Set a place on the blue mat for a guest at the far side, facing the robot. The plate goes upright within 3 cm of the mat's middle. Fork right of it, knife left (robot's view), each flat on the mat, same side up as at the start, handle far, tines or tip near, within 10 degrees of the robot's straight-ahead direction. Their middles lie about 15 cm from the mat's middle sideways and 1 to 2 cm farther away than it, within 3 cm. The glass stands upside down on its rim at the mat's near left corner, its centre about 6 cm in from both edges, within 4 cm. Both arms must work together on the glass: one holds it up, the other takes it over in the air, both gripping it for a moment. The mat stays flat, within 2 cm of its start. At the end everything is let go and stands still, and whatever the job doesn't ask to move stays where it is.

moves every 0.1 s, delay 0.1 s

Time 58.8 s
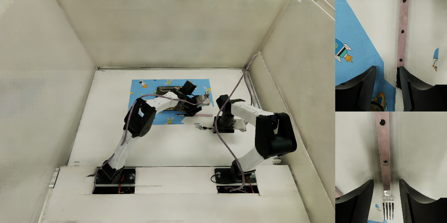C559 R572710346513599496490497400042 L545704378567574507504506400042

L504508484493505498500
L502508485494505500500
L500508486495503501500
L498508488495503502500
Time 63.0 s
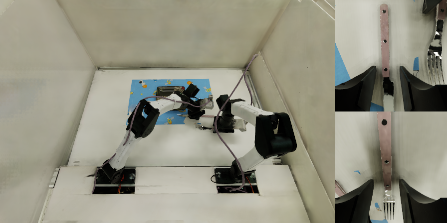C559 R572710346513599496490497400042 L551705371570571496496498400042

L499503504
L498503503
L498503503
L498503503
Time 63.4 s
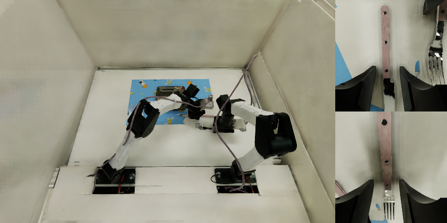C559 R572710346513599496490497400042 L552705371571570496495499400042

L497503503500498502500
L497503503500498503500
L497503503500498503500
L497503503500498503500
L498502503501498502500
L498502503501498502500
R500501499500500500460 L498503503501498502460
R500502499499500500460 L497505502500498503460
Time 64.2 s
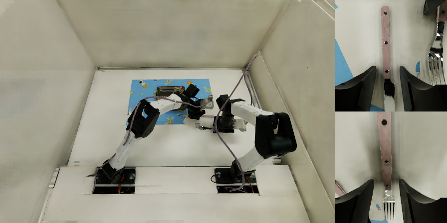C559 R572710346513599496490497400036 L552705372571570496496499400036

R500502499499500500471 L496505502500498503471
R500502499499500500489 L496505501500498503490
R500502498499500500489 L497504502500499503490
R500502498499500500489 L497504501500499503490
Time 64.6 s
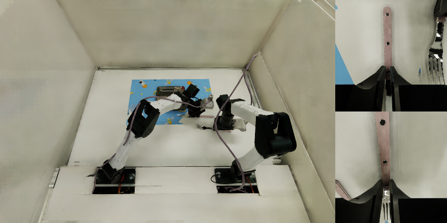C559 R572710346513599496490497401011 L552705372571570497496499400011

R500497499 L497499501
R500492499500500500490 L497494502
R500482499 L497484502
R500473500 L497475502
R500470500 L497470501
R500469500 L498465502
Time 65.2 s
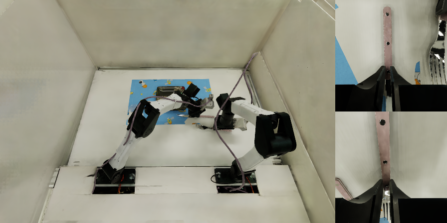C559 R572707346513599494490496401011 L552705371570572495496498400011

R500477497 L500466505503499499490
R501484496 L502467507504499497490
R501489497 L505468509505499496490
R500491498 L505468510506499495490
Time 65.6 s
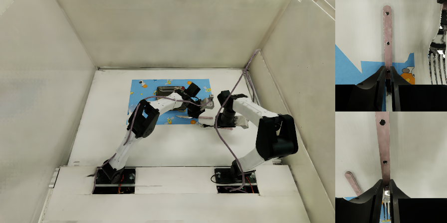C559 R572703346514599494490495401011 L550705370566574493496494400011

R500491500 L506468510506499495490
R500491501503500501490 L506468510506499495490
R500492501503500501490 L506469510506499495490
R499494501 L506470510506499495490
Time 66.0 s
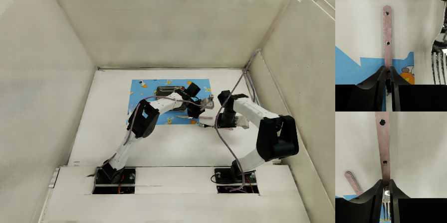C559 R572702346513599495490496401011 L550705370566575493497494400011

R499497501 L507471509506499494490
L508472508505500494490
L508474507505500494490
L507480506504501494490
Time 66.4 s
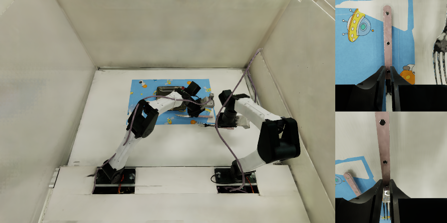C559 R572700346513599496490497401011 L550701371566575496498496400011

L505489503502501496490
L503499502
L502504500
L502505500
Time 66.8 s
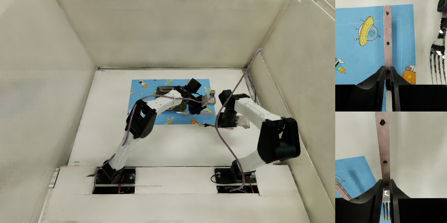C559 R572700346513599496490498401011 L551696372569573498498500400011

L501505499
L501506499
L500506499
L499506499
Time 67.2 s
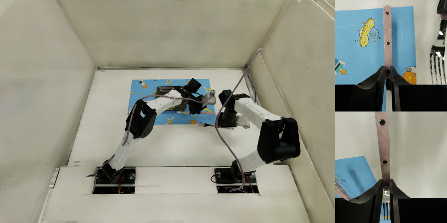C559 R572700346513599496490498401011 L551695372569572498497500400011

L499507499
L499507499
L499507499
L499507499
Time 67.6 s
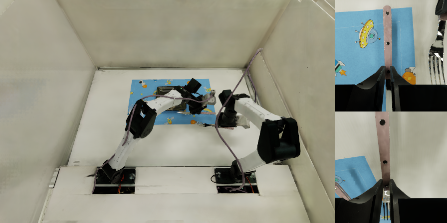C559 R572700346513599496490498401011 L552695372570571498497500400011

R498499504500497499490 L495501502499496501490
R497496507501493499490 L491495504499492501490
R493494516501486498490 L478491511499485501490
R491493520501480497490 L465487516499479502490
R493496515501483497490 L468481517501481501490
R493498515501481495490 L467470526505478499490
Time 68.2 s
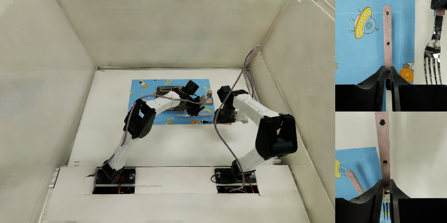C559 R569698352512599500500500400011 L546699372568573500506494400011

R495498516501479494490 L467469528506477498490
R495498518502481495490 L468477522505479500490
R494498521502479495490 L465481522504478501490
R494498521502478494490 L461483526504475501490
